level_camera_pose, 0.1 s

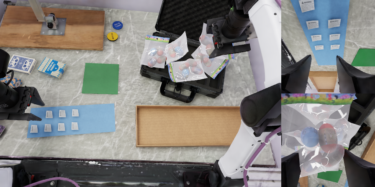R 286 501 409, 22 95 21, 15 18 -97, 69. L -272 604 195, 7 100 -1, 1 1 100, 47. Camera 707, 8 91 41, 100 -9 0
R571625352522595521515518403069 L432651299507600499501501600047

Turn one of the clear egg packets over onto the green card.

R571624352521595522515519403062
